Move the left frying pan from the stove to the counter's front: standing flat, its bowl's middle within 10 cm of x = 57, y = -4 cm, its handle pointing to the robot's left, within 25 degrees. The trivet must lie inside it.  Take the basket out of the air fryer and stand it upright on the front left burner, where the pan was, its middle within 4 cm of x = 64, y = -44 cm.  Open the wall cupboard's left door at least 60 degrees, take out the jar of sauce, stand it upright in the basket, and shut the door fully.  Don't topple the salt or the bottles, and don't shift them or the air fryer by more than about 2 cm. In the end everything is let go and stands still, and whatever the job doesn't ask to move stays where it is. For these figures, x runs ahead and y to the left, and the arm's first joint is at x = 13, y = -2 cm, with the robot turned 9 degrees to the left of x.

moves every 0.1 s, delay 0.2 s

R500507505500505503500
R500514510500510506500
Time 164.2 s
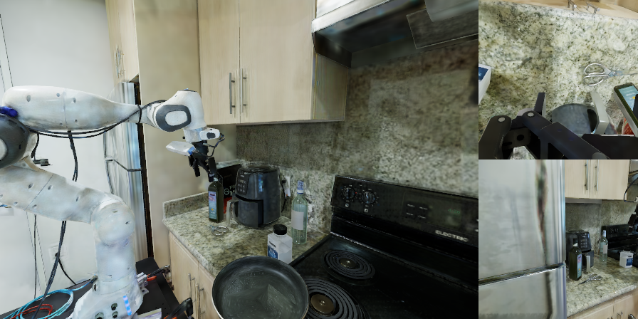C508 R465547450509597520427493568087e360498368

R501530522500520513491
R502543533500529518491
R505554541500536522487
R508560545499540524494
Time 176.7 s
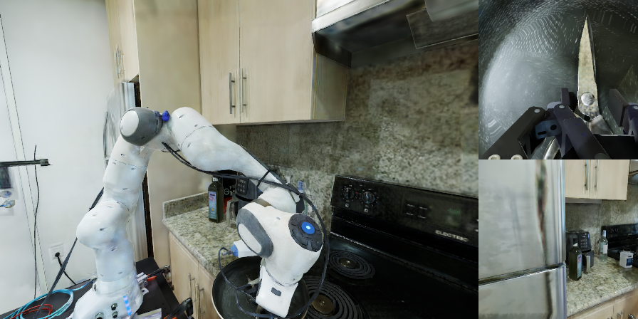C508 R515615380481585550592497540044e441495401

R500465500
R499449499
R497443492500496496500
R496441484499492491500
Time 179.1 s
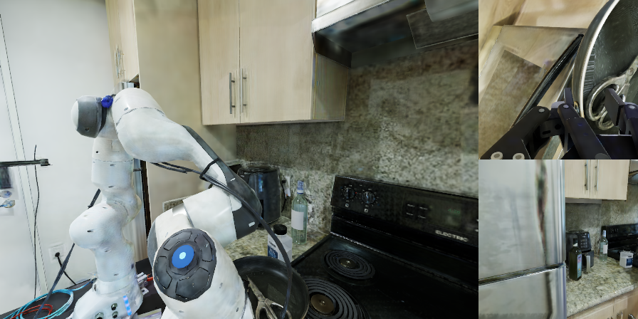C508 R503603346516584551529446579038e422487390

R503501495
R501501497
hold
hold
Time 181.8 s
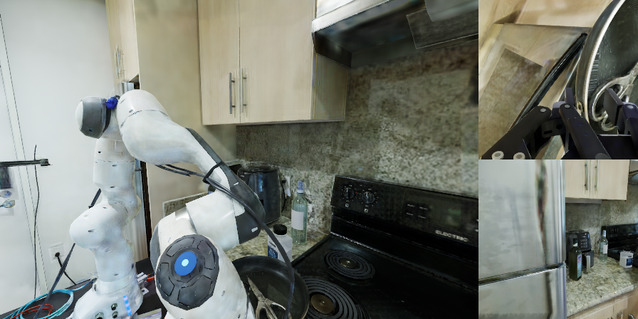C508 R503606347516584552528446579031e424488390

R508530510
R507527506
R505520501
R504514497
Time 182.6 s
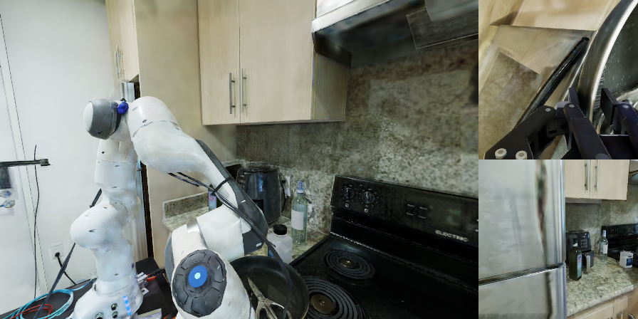C508 R504614353516584552528446579029e428489391

R503508496498500499475
R502507498499500500484
R502504500500500500492
R502503500500500500492
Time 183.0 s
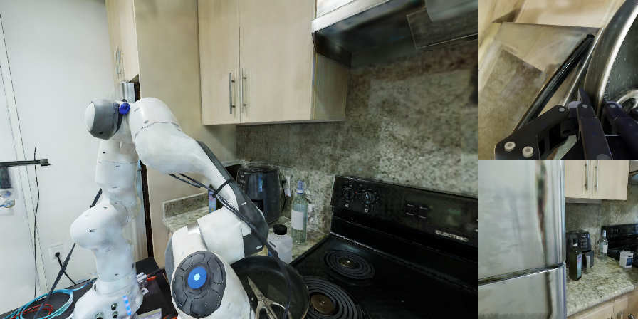C508 R505615351517585550527447580008e428489391

R502503500500500500492
R501503500
R501503500
R501503500
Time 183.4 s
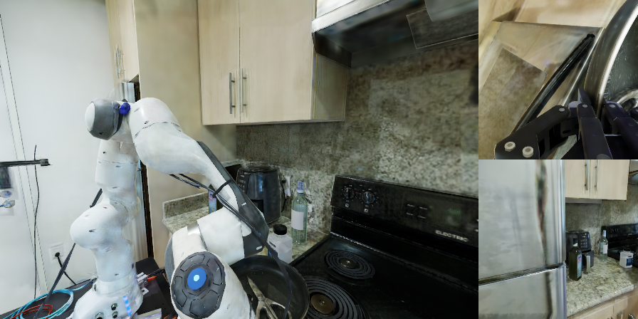C508 R505615351517585551526447580008e428489391

R501503500
R501497500
R501491500
R501479500
R501467500
R501459500
R502451501
R503451502
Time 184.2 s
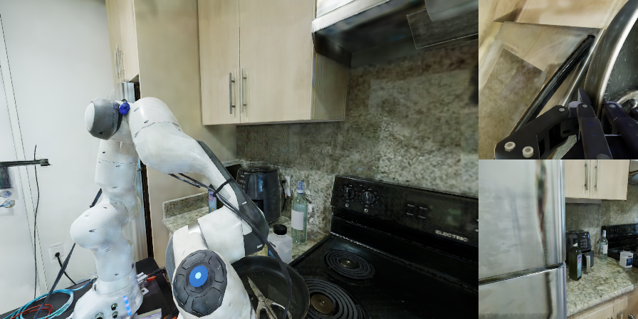C508 R505614351516585550526448581008e428489391

R503452503502502499492
R503457504503502498492
R502462505504502498492
R502466506504502498492
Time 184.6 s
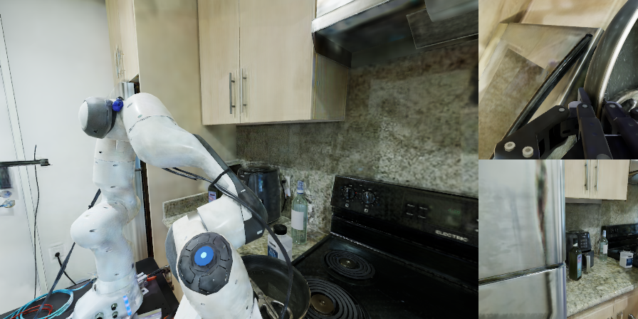C508 R505610350515587548527450583008e424488391

R501468506504502498492
R501469506504501499492
R501469506504501498492
R501470505504501498492
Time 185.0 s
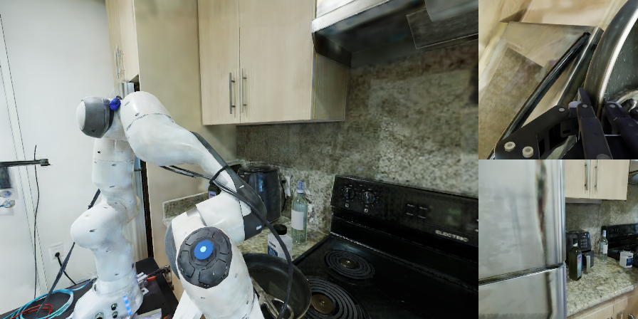C508 R505608350515587547527450582008e422487391

R501475504503501498492
R501483502
R501492501
hold
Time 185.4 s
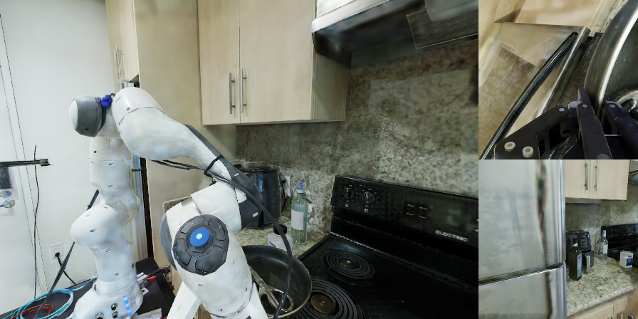C508 R505602351516585550527448581008e419486391

R501506501
R501507500
R501507499
R500507498
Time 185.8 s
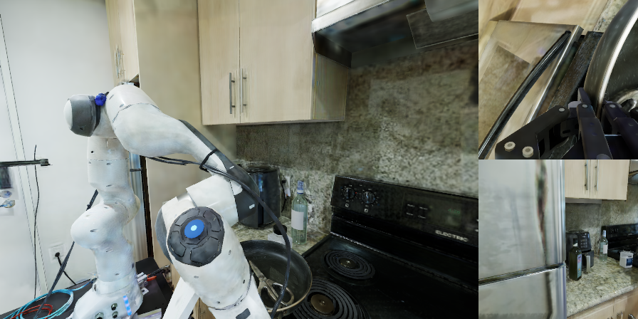C508 R505599352517585551527447580008e417485391

R500505498
R501503498
R502500498
R502499498
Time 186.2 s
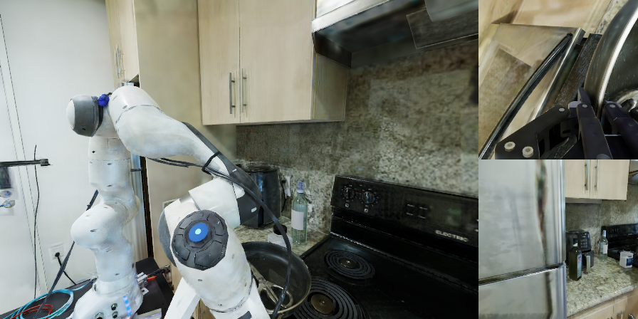C508 R505601352516585550528447580008e418485391

R503498498
R502498498
R502498499
R502499500
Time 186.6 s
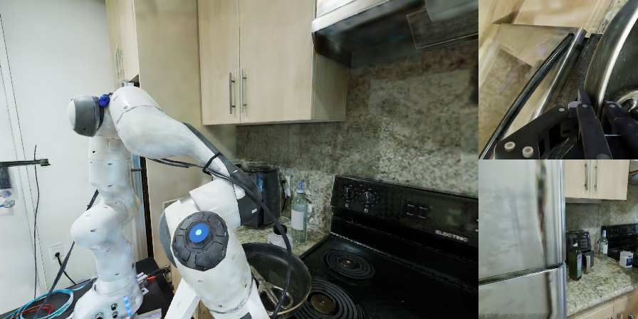C508 R505601352516585550528448580008e418486391

R501499500
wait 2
R502491499501494499492
R503483498501489499492
R504469497501477500492
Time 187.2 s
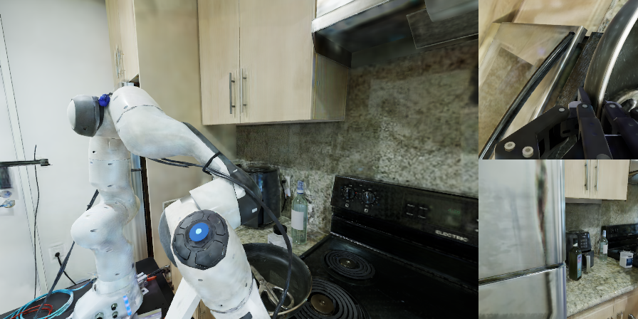C508 R505601351516585550527448581008e418486391

R503459496500467501492
R502460497500459502492
R502466499499455503492
R500478504499453504492
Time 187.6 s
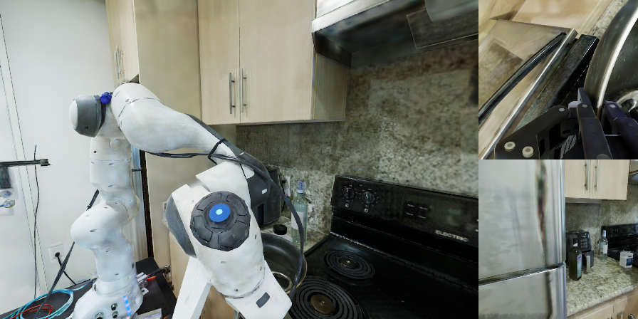C508 R507589352506584553504447584009e421487391

R499489508498452505492
R497498514498452505492
R495503518499452505492
R493505525499452505492
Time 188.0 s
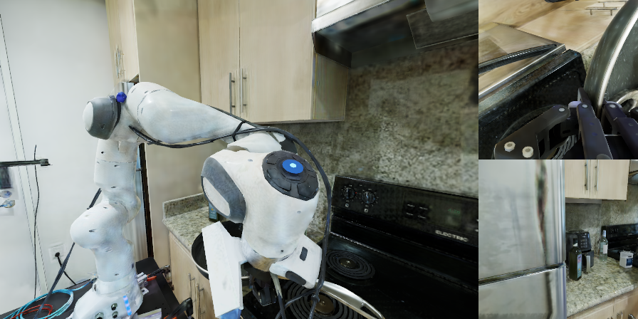C508 R508581355486585550469448580009e427489392

R491504530499452505492
R490503539499452505492
R489502545498453505492
R487501553498453505492
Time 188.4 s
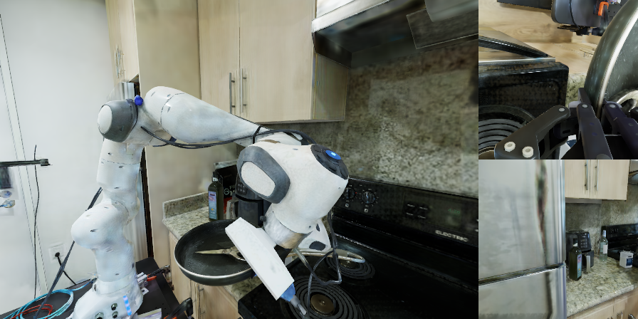C508 R509582365463586534433450554009e433491396

R484500558498453505492
R481500563499453505492
R478501565499452505492
R477503564498452504492
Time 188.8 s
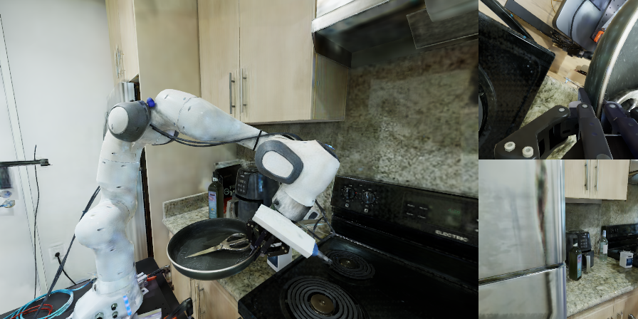C508 R510582381453587516417450524009e432490402

R478504562498452504492
R480505560497452503492
R482506558497452502492
R482508554497452502492
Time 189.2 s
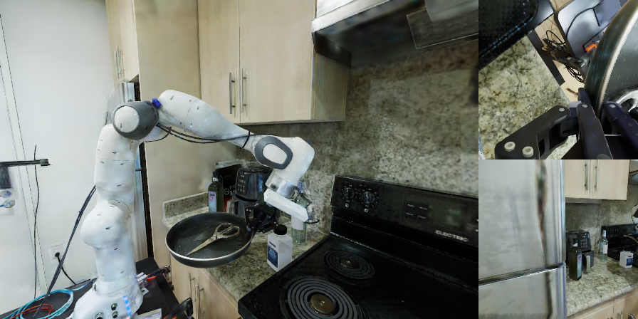C508 R507581407450586490416449480009e427488409

R481509551497451502492
R478511546496451502492
R476512542496451502492
R472514537496451501492
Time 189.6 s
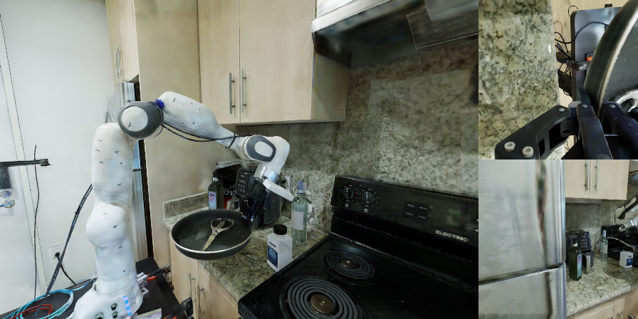C508 R503583428461587469434450444009e422486414

R469515533496450501492
R466516528496450501492
R464516526496449501492
R464518524495449500492
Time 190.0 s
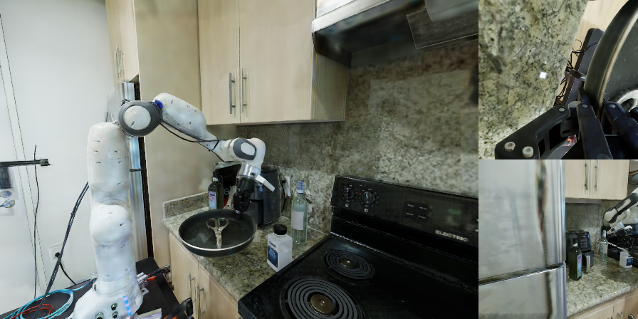C508 R496586444479587455465450421009e415485416

R464520524495449500492
R465529522495450499492
R467537522495451499492
R475549513495461499492
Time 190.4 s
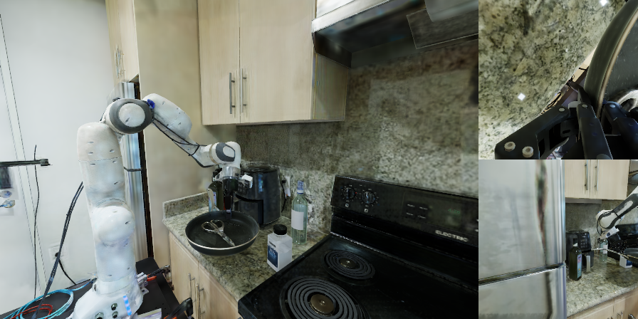C508 R487591455499587450498450413009e408483415

R483557505495470500492
R492559495495481500492
R500559491495487501492
R503555491495491500492
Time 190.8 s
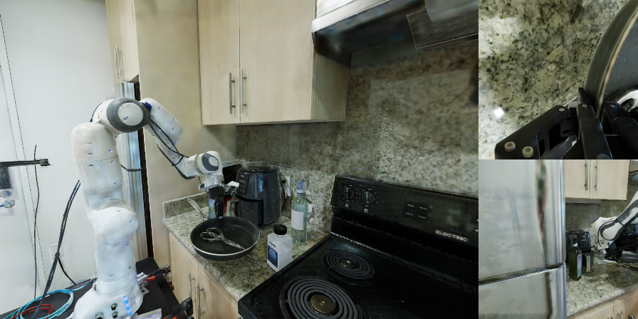C508 R478606463518587454528450418009e405483415

R505551492495494500492
R505545492495495499492
R504540492495496499492
R503532492495496499492
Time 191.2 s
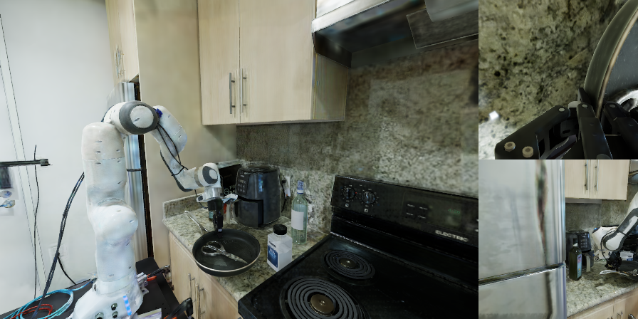C508 R478620463519587454532450419009e410485421

R503526492496496499492
R503518492496496499492
R504511492496496499492
R503507493496496499492
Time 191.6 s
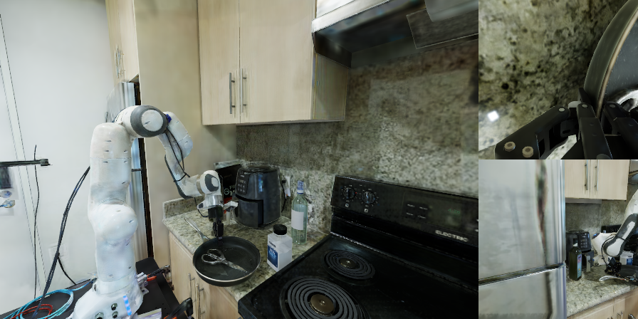C508 R478628463519586454531450419008e414486425

R503507493496496500492
R502507493496496500492
R502507493496496500492
R502506494497496500492
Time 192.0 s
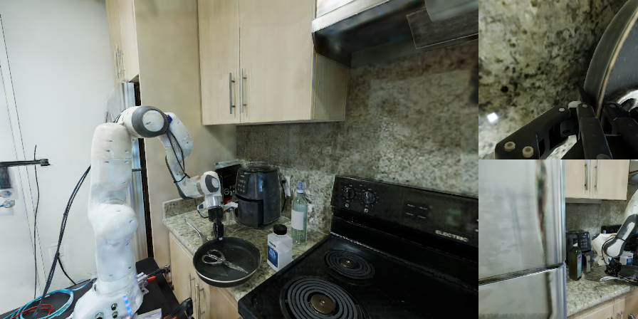C508 R478628462519586453531449420008e415487426

R501505495498497500492
R500503497
R498502498
R498502498
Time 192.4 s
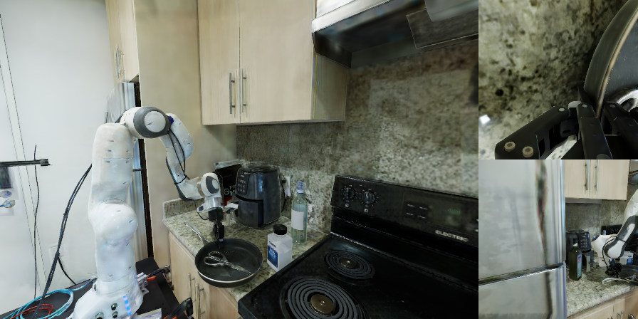C508 R479629461522585452534447422008e416487426

R498502498
R498502498500500501516
R498502498500500501516
R498502498500500501515
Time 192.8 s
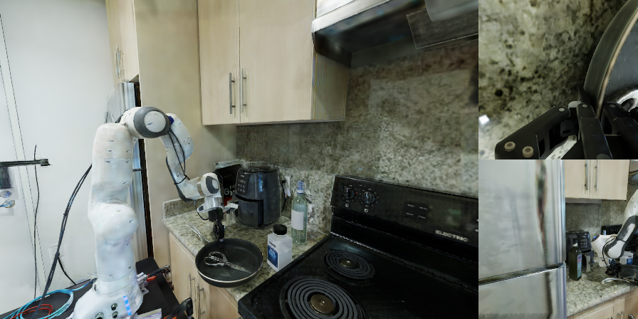C508 R479629461522585452534447422009e416487426

R497503500500500501507
R496503501
R496503501
R497502502
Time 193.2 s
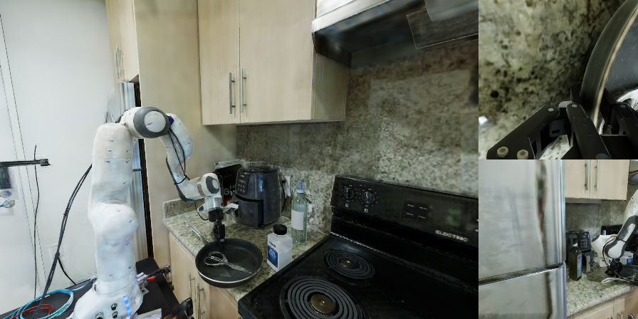C508 R479629460522584451534447423024e416487426

R497502502
R497502502
R497502502
R497502502
R494495505
R490489508
R483474513501502500512
R479460517501503500512
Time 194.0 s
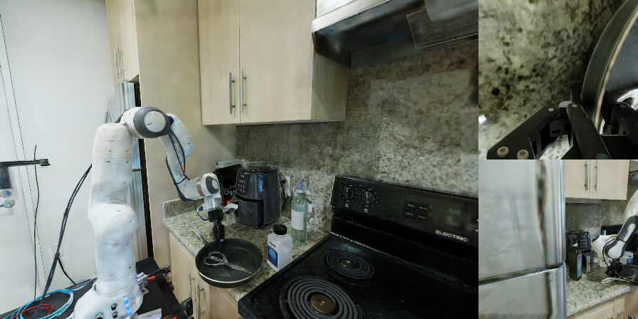C508 R478629461522585451535447423024e415487426

R481451518502511498512
R484449518504518496500
R491456514506530494500
R495465511508539493500
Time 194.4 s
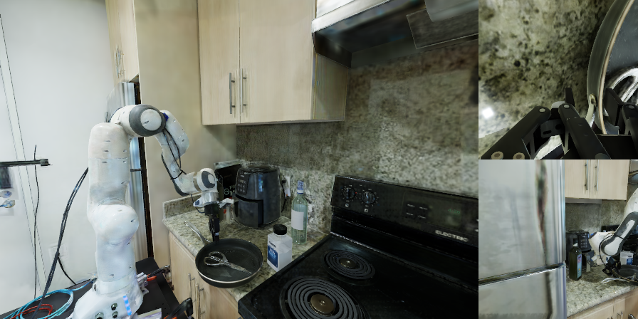C508 R471620466518585451530448420040e411485424

R499472509509545493500
R501475508509549493500
R503476507509551492500
R503475508509551492500
